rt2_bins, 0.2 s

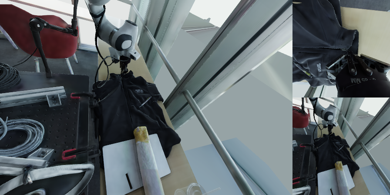R 533 406 59, 1 1 -100, -11 99 1, 9. Camera 374 -249 580, 40 58 -71, 92 -24 32

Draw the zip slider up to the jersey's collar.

0 128 132 128 128 128 128 255
